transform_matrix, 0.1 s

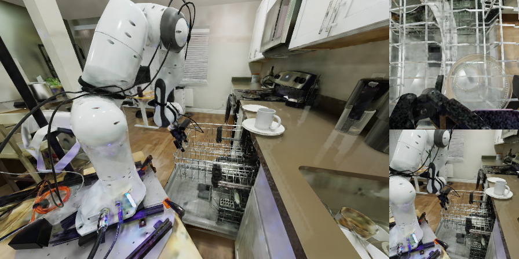R 396 197 -199, 30 -34 -89, -76 -65 0, 86. Camera 29 -418 304, 52 73 -45, 81 -58 0
matrix: 0.582 -0.757 0.296 0.396 -0.675 -0.653 -0.344 0.197 0.453 0.000 -0.891 -0.199; gripper: 0.086

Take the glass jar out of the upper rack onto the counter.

matrix: 0.582 -0.757 0.297 0.396 -0.675 -0.654 -0.343 0.198 0.454 0.000 -0.891 -0.198; gripper: 0.045
